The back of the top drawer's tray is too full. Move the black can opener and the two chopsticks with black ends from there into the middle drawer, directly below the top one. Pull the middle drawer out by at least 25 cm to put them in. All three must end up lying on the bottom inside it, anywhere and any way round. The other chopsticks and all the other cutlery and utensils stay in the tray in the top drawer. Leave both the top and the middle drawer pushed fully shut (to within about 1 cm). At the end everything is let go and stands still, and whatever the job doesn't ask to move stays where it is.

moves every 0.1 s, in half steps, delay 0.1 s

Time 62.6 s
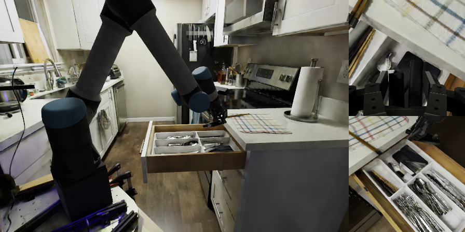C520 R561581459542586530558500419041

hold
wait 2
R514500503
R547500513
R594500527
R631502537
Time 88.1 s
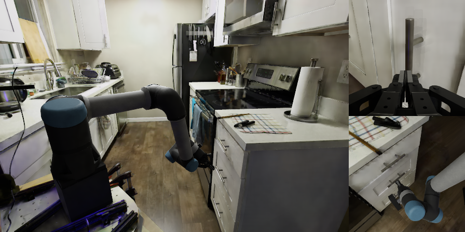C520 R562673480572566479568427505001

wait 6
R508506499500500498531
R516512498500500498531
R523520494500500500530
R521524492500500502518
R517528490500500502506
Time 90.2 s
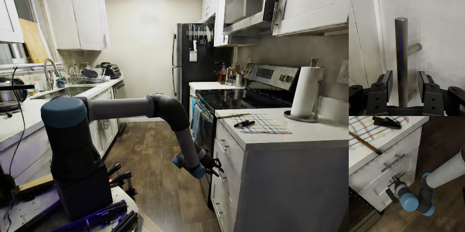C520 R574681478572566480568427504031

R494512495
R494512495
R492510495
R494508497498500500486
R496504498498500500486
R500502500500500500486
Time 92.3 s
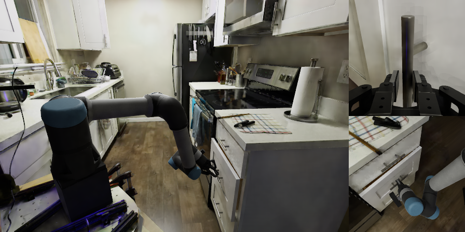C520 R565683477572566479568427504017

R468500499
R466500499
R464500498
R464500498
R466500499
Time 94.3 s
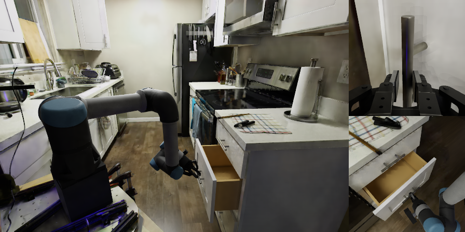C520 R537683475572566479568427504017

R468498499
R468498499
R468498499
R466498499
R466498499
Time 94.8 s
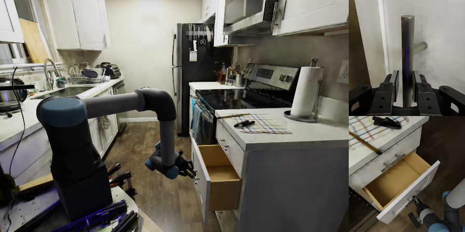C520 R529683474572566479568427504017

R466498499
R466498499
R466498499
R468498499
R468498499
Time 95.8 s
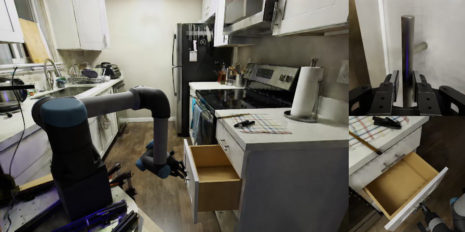C520 R515683473572566479568427504017

R468498499
R468498499
R468498499
R466498499
R466498499
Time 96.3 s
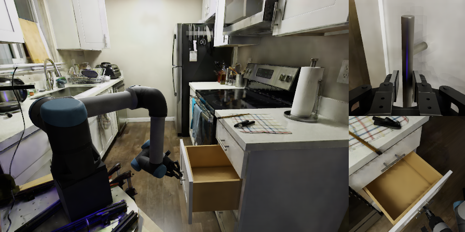C520 R508683472572566479568427504017

R466498499
R466498499
R468498499
R468498499
R468498499
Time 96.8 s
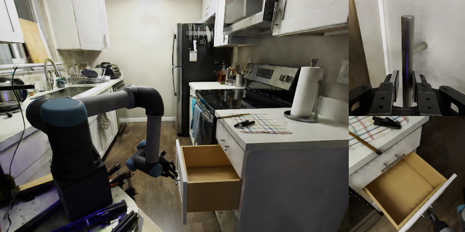C520 R500683472572566479568427504017

R466498499
R466498499
R466498499
R466498499
R468496499
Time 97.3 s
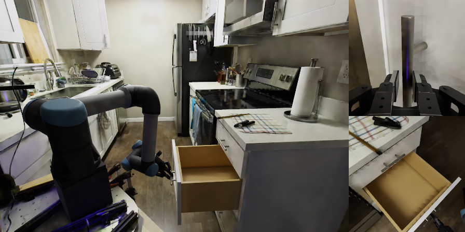C520 R493683471572566479568427504017

R480496500
R492498501
R500498502
R500496502
R500496502500500500518
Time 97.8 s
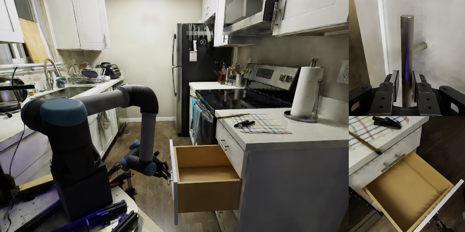C520 R489683471572566479568427505017

R500496502500500498518
R502496504500500498517
R502496502500500498506
hold
hold
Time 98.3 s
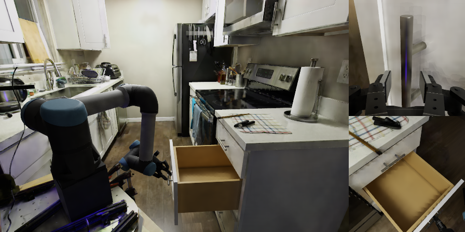C520 R489682471572566479568427505035

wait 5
R494494503
R485488505
R479482506
R479480506
R481480506
R483480506
R488478503
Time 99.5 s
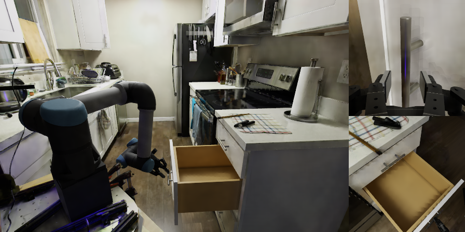C520 R485679472573566479568427505035

R492476503
R496474500
R498476502
R500476500
R500476500
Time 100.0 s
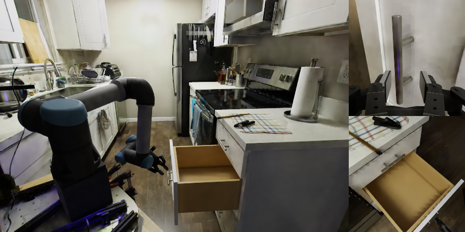C520 R484673473573566479568427505035

R500476500
R500476500
R500486500
R498494498
R498500498
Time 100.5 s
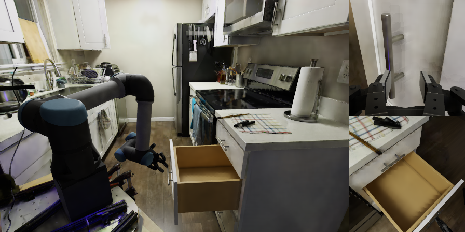C520 R484669473573566479568427505035

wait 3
R500494504
R500482518504502504500
R500460536507506507500
R497438554511512509500
R494418562515516510500
R488400563517520512500
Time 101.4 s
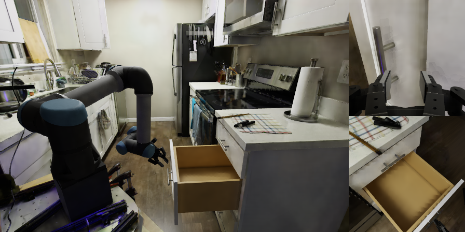C520 R484661480569569479571429498035

R480386558517522512500
R471376551517524512500
R462372538517526512500
R457372526515526514500
R455378512513526511500
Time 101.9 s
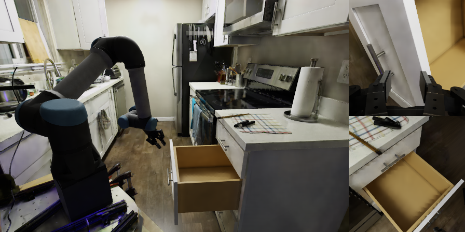C520 R478634491558578476574438476035

R456390502509524509500
R456406494507520507500
R465428492505516507500
R477456494504510504500
R490482497502504502500
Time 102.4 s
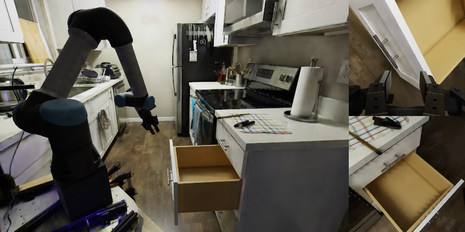C520 R469611491548583473573445459035

R496498500
hold
hold
hold
R510500505502504504500
R540498522505512509500
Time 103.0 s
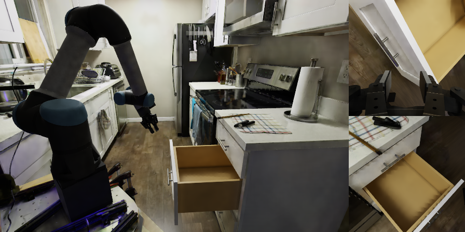C520 R469611491548584473573445459035

R588492545511524513500
R641480562518536520500
R685466562522546524500
R722450550527554527500
R746434528529556527500
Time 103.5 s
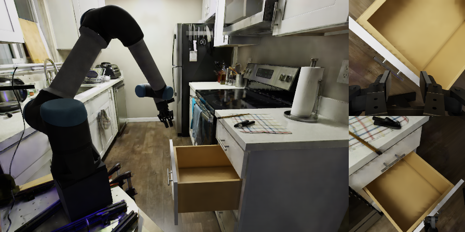C520 R501604503526593475564464432035

R757418501532558525500
R754406477532554523500
R732404453530550519500
R699412441529542515500
R652428443523534510500
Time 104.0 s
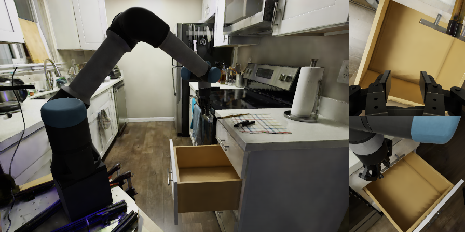C520 R552584499504600492537491407035

R594456459513522507500
R540486478506510505500
R509504493
R500510498
R502506498
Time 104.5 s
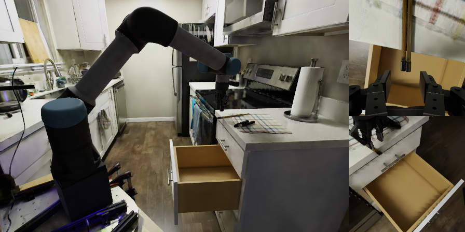C520 R568576493500600500525500403035

R502506498
R500504500
hold
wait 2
R500514500
R500524500
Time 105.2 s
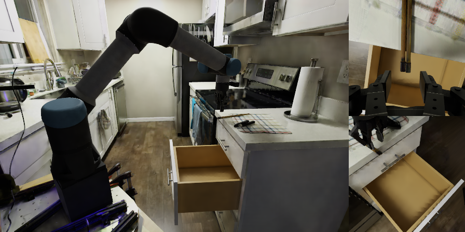C520 R568577493500600500525500403035

R500534500
R498530500
R498532500
R498530500
R498532500
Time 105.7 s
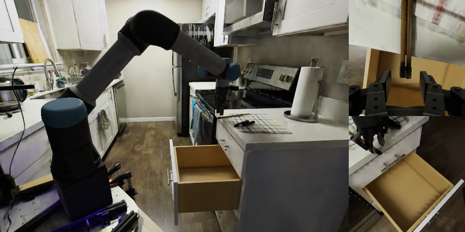C520 R568583493500600500525500403035

R498528498
R498524498
R498520500
R498518500
R498512500
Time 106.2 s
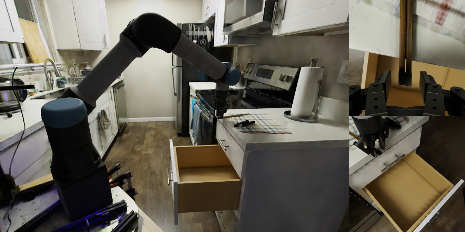C520 R568588493500600500525500403035

R496506500
R498504500
hold
hold
hold
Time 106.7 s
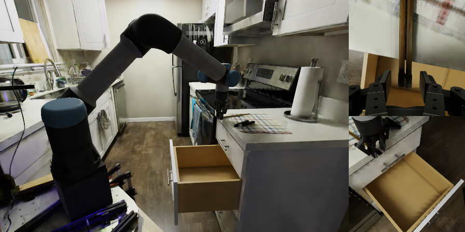C520 R568589493500600500525500403035

R498500500500500500465
R498500500500500500465
R498498500500500500466
R500498500500500498480
R500498500500500498488
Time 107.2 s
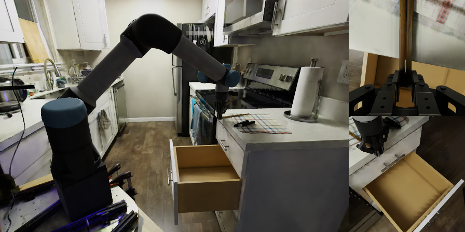C520 R568589493500600500525500403012

R500496500500500500488
R500496500500500500488
hold
hold
hold
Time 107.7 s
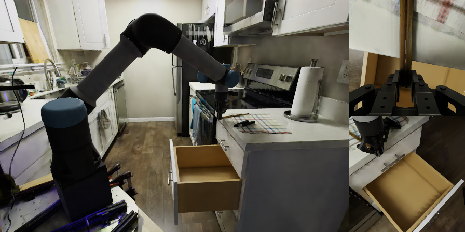C520 R568589493500600500525500403012

hold
R502488500
R502478500
R502470500
R500468500
R502468500
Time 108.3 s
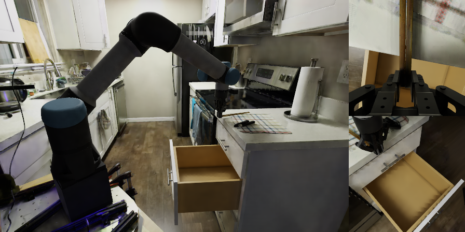C520 R567586493500600500525500403012

R502468500
R502478502
R502488500
R502494500
R502496500
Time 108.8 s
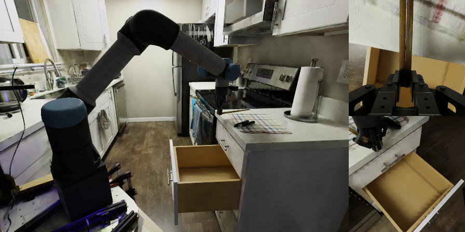C520 R568582493500600500525500403012

R502496500
R502496500
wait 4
R496500498500496500490
R483500490500488502490
R464504482500476502490
R444506472502464504490
R429510465502456504490
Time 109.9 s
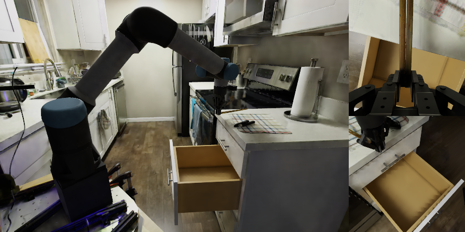C520 R562582490499600500537500407012

R416510458503450506490
R410512455503448506490
R406512455503448506490
R412512457504452504490
R422512460504458502490
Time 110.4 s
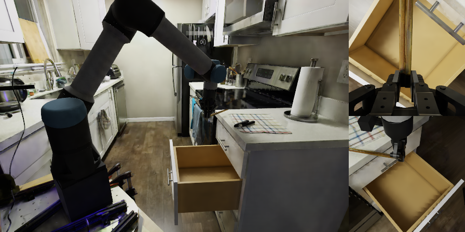C520 R545584481495600501567504426012

R437510470504468502490
R458508480504480502490
R481504492502490502490
R494504497
R498504500
